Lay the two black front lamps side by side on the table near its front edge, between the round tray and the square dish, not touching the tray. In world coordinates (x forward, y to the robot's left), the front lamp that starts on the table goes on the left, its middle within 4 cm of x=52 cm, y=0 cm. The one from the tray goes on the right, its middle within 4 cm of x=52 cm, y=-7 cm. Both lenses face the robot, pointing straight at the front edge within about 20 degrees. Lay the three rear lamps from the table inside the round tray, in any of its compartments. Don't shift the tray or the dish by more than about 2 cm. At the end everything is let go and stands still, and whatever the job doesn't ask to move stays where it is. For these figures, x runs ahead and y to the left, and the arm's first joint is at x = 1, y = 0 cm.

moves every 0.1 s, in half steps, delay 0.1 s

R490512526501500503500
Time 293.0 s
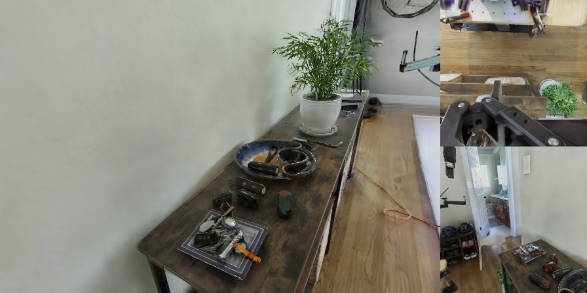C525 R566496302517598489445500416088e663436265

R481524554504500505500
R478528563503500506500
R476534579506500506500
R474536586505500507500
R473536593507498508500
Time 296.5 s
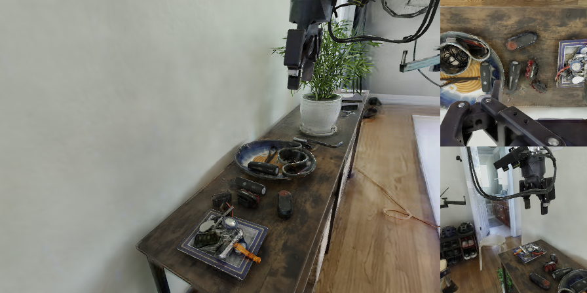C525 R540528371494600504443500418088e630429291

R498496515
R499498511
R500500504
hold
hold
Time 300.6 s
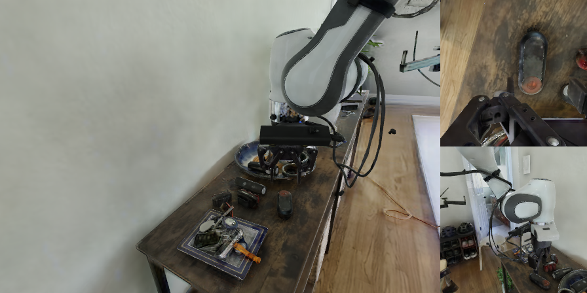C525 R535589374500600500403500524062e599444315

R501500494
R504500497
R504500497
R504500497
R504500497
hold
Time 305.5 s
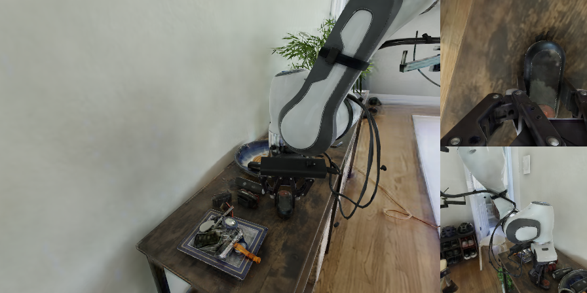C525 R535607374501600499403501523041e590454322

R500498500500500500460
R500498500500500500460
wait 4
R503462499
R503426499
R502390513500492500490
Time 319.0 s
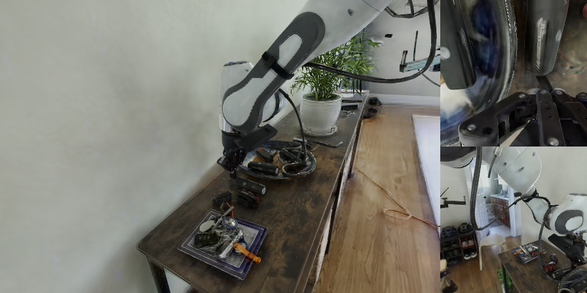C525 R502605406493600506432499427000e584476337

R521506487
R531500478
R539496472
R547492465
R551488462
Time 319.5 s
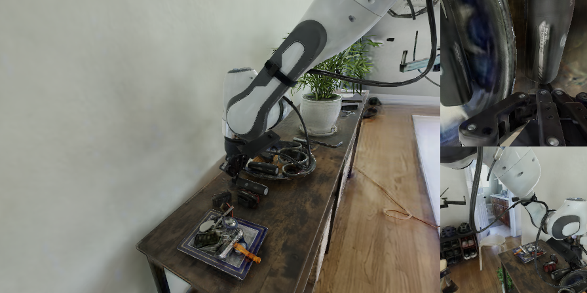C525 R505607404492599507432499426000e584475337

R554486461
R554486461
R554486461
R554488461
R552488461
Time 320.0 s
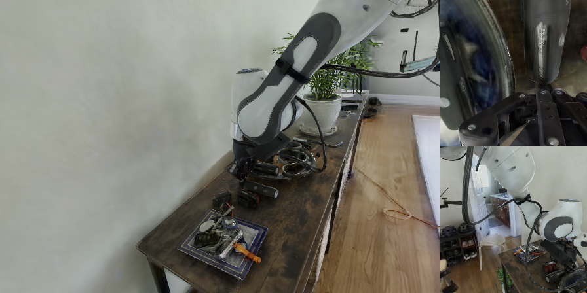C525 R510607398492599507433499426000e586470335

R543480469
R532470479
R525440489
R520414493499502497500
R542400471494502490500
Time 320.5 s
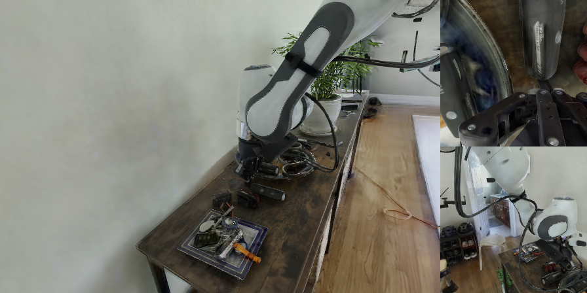C525 R513602396491599508433500426000e589464332

R565394445488502484500
R569422438487502486500
R563448441488502489500
R553474447490502490500
R543490456491502492500
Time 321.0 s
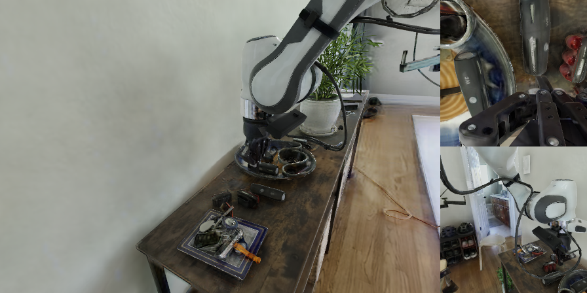C525 R520590391497600504433501426000e594455327

R538494462492502493500
R533494466492502493500
R531490469493502496500
R527488472493502496500
R524486474493502496500
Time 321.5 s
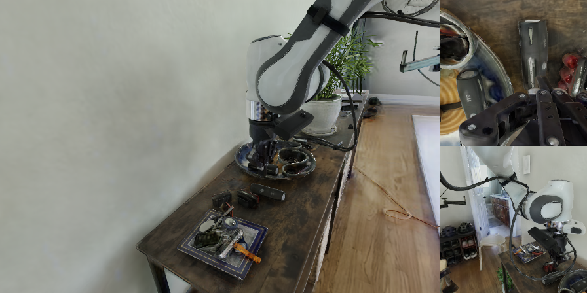C525 R524591388499600503433501426000e595453326

R519486479495502497500
R515488481495502497500
R515488481495502497500
R514488483495502497500
R514488483495502497500
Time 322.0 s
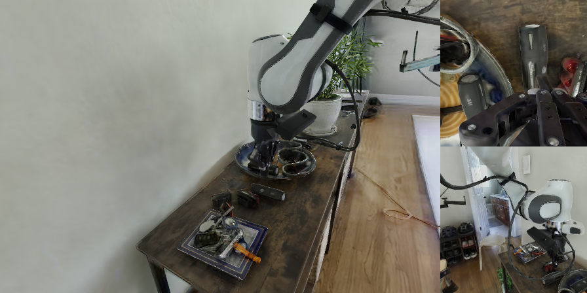C525 R525590387500600502433501426000e596452325

R511488485
R508490491
R506496494
hold
hold
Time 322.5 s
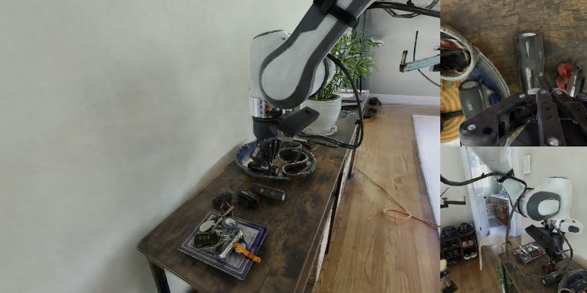C525 R526589385501600500432501427000e597451324

R499504502
R496502503
R496502503
R496502503
R496502503
R496502503
R496502503
R496502503
R496502503
R496502503
R496502503
R496502503
R496502503
R498502503
R505504498500498500540
R513508493500496500540
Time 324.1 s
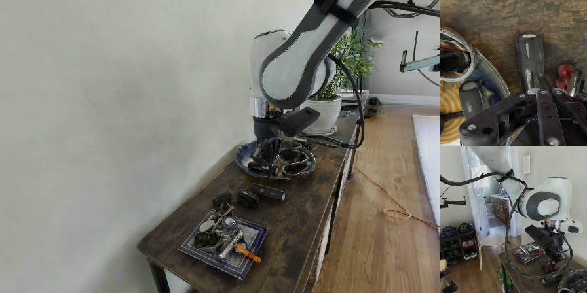C525 R526589385501600500432500426002e597451324

R521520487500490500540
R531532481500486500540
R528550483502486501533
R523560488502488501524
R516560493503490502515
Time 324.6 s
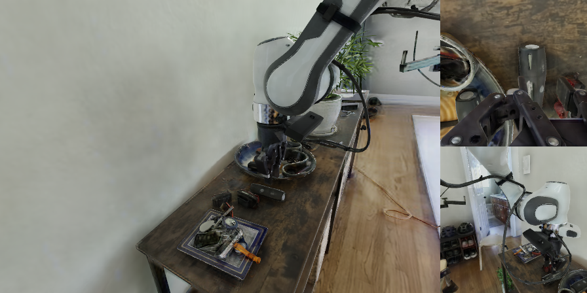C525 R530594382501600499437500422048e596452326

R511554497503492502506
R507538499503494502500
R508530502503494502500
R504524505504496500500
R504522505
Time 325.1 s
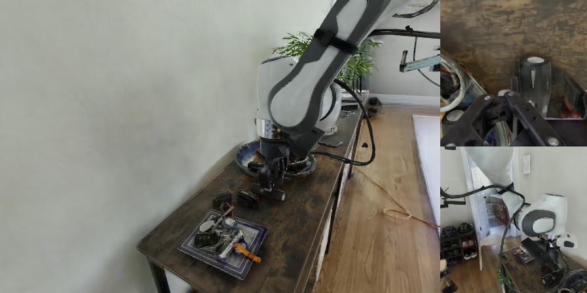C525 R531602381501600498439499421054e594455328

R503522506
R501522507
R501522507
R500520509
R501514510
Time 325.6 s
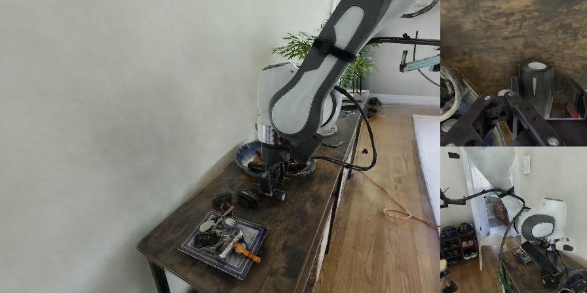C525 R531605381501600498439499420054e593457329

R501510510506498501500
R501506510506498501500
R501504510
R502502508
R502502508
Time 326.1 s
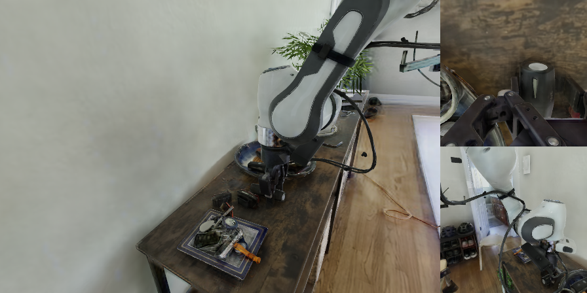C525 R531606381500600498440499420054e593458330

R503502506
R504502505
R505502503
R504500500
R504500497
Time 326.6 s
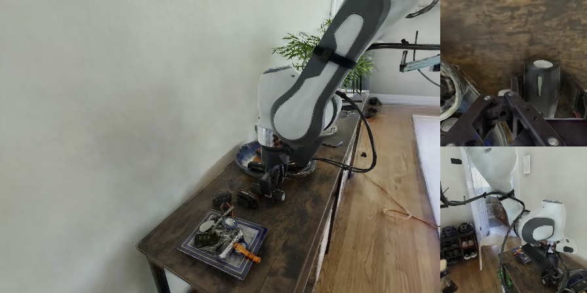C525 R531607382500600500440501420054e593458330

R502498497
R502498497
hold
hold
hold
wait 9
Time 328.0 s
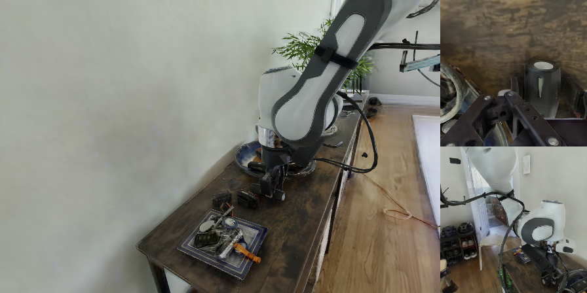C525 R531607382500600501440501420054e593458330

hold
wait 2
R500500500500500500460
R500500500500500500460
R500500500500500500460
R500500500500500500460
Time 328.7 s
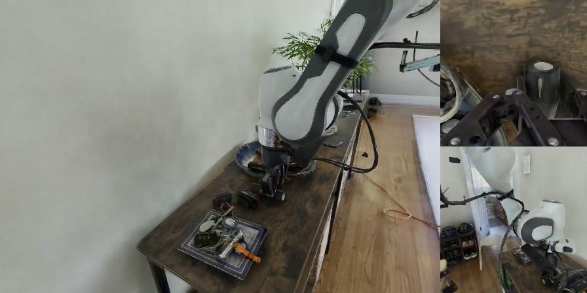C525 R531606382500600501440501420039e593458330

R500500500500500500461
R500500500500500500461
R500500500500500500461
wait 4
R500466500
R500430500
R502392488
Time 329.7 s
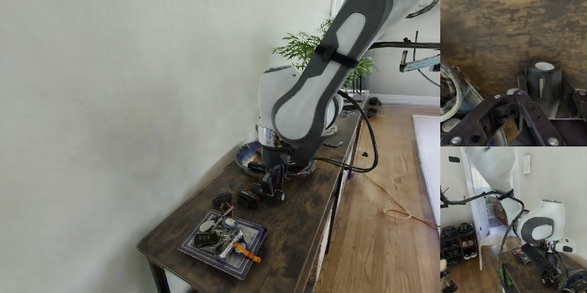C525 R531605382500600501440501420039e594455328

R508366470497498498490
R515382437
R518408411495496497490
R522438400494496499490
R524472392494498499490
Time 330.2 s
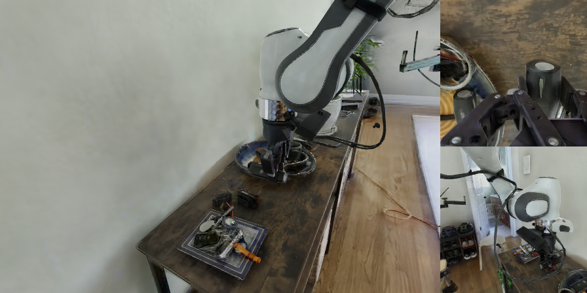C525 R531587377500600503442502419039e600446320

R524494392
R522504400
R513530416499500502490
R509550431
R505560446499498502490
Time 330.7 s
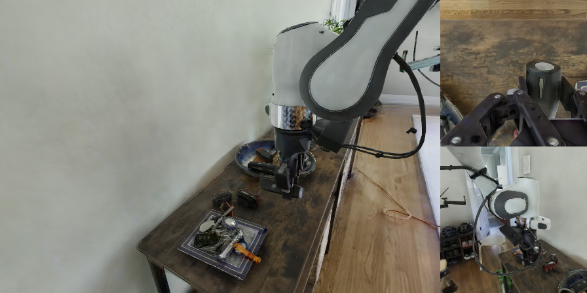C525 R536589357501600500443501418039e603441313

R502548469
R494550490
R489548503
R487550507
R486550508
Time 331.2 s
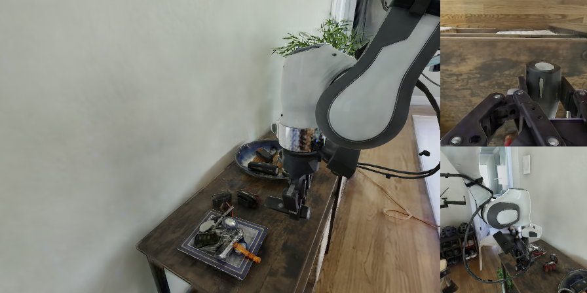C525 R538597352501600500443501418039e600443314

R486542508
R482536511
R481530513
R480528514
R480530514
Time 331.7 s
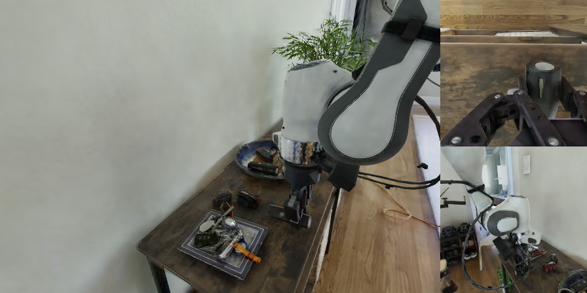C525 R538602352501600500443500418039e597446316

R481530513
R481526513
R481520513
R481516513
R481512513
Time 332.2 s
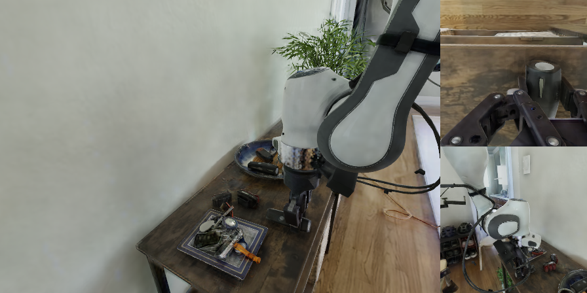C525 R538605352501600499443500418039e595448318

R481510513
R483510509
R489508508
R494506503
hold
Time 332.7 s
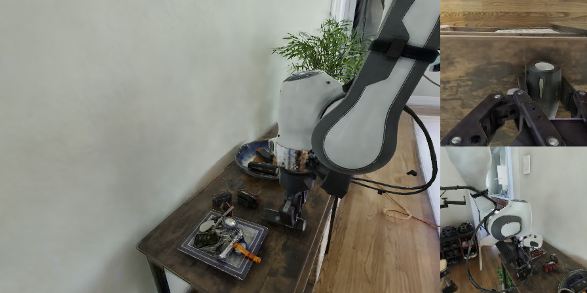C525 R536606353501600500443501418039e594449319

hold
hold
R504498497
R504498497
R504498497
R504498497
R504498497
R504498497
R504498497
R504498497
R504498497
R504498497
R503498499
R503498499
R503498499
R503498499
R503496499
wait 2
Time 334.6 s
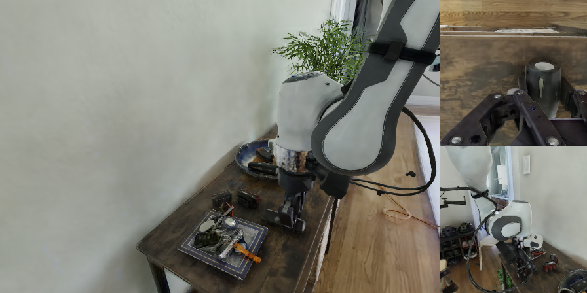C525 R536607353501600500443500418039e594449319

hold
R497498501
R497498501
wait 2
R499500502500500500518
R500500500500500500518
R500500500500500500518
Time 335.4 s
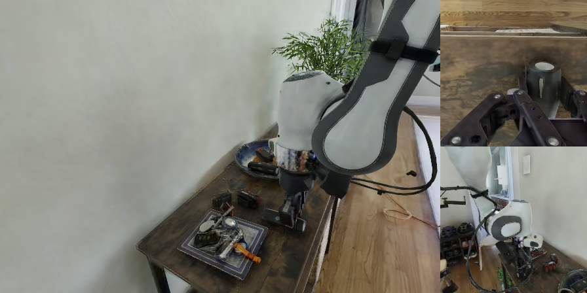C525 R536606353501600500443501418045e594449319

R500500500500500500511
hold
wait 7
R500462500
R499422502
R498386524
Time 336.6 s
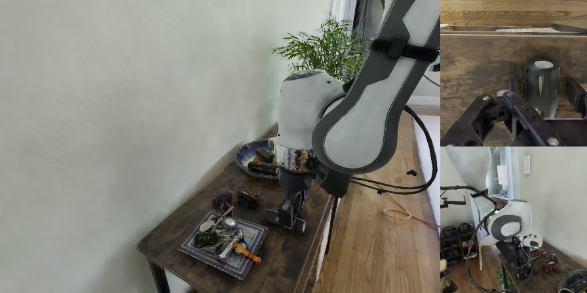C525 R535604354500600501443501417056e596447317

R497362542
R498386565
R495424582496500500500
R490462591
R489490568493500501500
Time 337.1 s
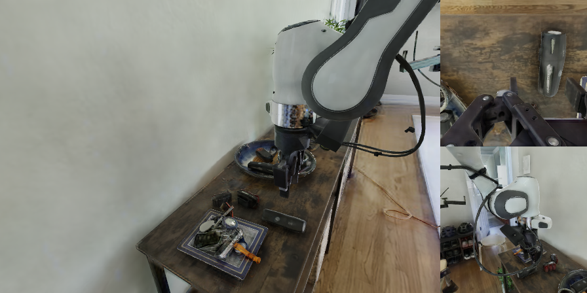C525 R535584366501600503442503418056e604441313

R483504571493500501500
R480512576493500501500
R477514590493498501500
R477516577493498501500
R477516581493498501500
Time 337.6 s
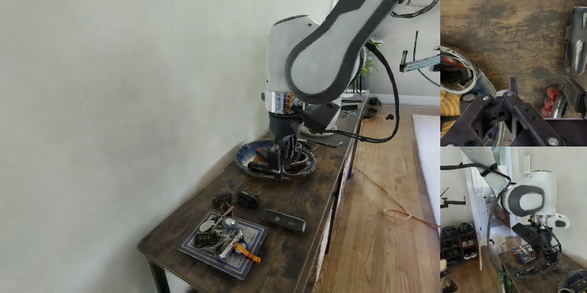C525 R534583379501600503441503419056e603444318

R477516586493498501500
R474514595493500501500
R476514579493500501500
R477516581493498501500
R476516579493498501500
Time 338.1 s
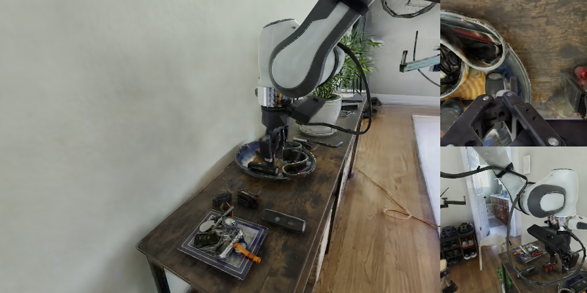C525 R532584392501600503441503420056e600448325

R476514579493498501500
R477514574492498502500
R480514555492498502500
R482516547492498502500
R483514539492498502500
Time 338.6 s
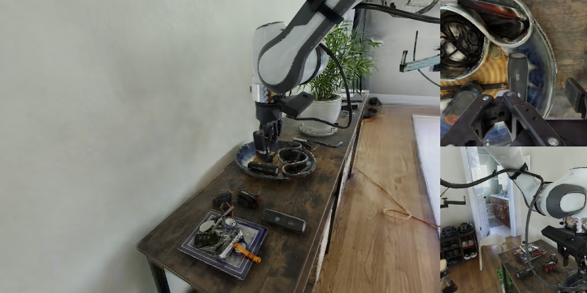C525 R531584405502600503440503420056e598454330

R485514535494498503500
R484512532494498503500
R486512529494498503500
R487512527492498502500
R490512526492498502500
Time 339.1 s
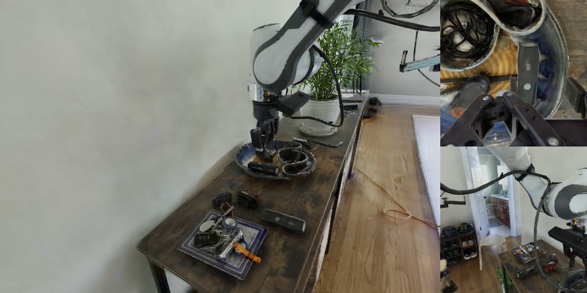C525 R530585410501600503440504420056e597457333

R490512526492498502500
R491512520494498503500
R490512513494498503500
R491510508494498503500
R490510506494498503500
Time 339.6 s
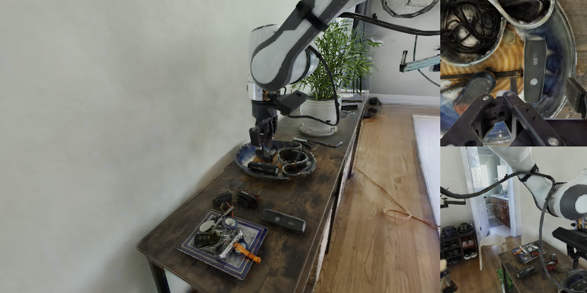C525 R529585412502600503440503420056e597459334

R491510504494498503500
R493510505492498502500
R493510505495498502500
R494506506
R496504503
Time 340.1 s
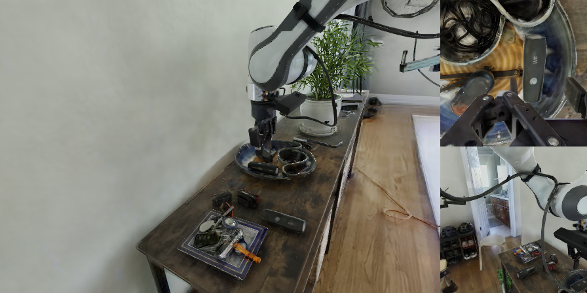C525 R529586413501600501440501420056e596460335

hold
R497498496
R497496496
R499496497
hold
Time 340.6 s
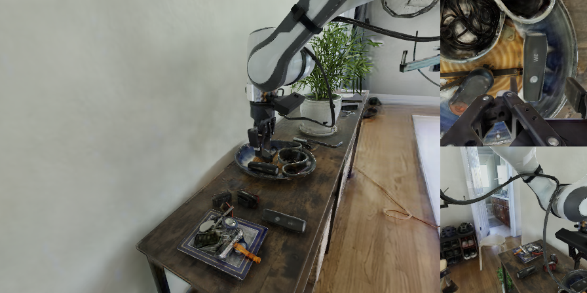C525 R528586413500600500441501419056e596461336

R504498497
R504498497
R504498497
R504498497
R502498497
R502498497
R502498497
R504498497
R504498497
R504498497
R504498497
R504524497500498500491
R504544497500496500491
R502548501500496500493
R496556507
R492556514
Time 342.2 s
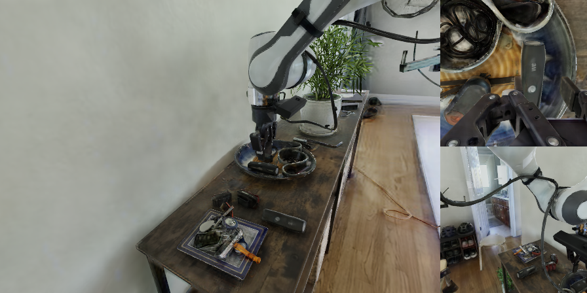C525 R530590411502600498441500419047e596462337

R491554516505496503500
R490550517505496503500
R489540519505496503500
R488534521505496503500
R488532521507498504500
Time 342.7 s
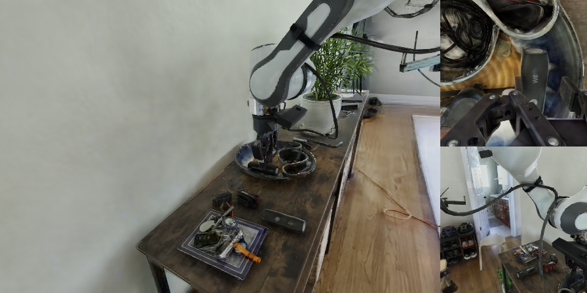C525 R530596410502600497441499419047e594465338

R487532523507498504500
R487534523505498503500
R488534521505498503500
R487530523505498503500
R486524524507498504500
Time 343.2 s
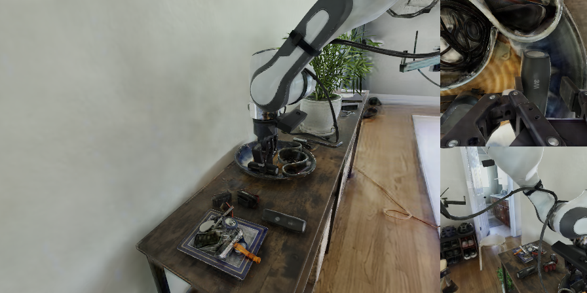C525 R530599410502600497441499419047e594466339

R486518524507498504500
R486516524505498503500
R487516523505498503500
R487516523505498503500
R488514521505496503500
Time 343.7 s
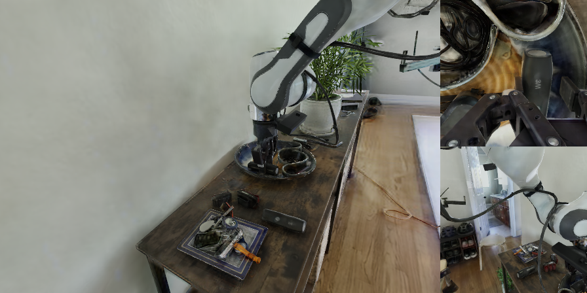C525 R529600411501600498441499419047e594467339

R494512515
R497508510
R499502506
hold
R502496501
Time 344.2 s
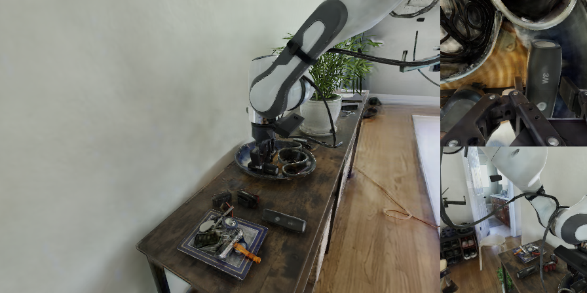C525 R528602413500600500442500418047e593469340

R504496497
R504498497
R504498497
R505498496
R505498496
R503498495
R503498495
R503498495
R503498495
R503498495
R502498497
R502496497
R501496498
R501496498
R501496498
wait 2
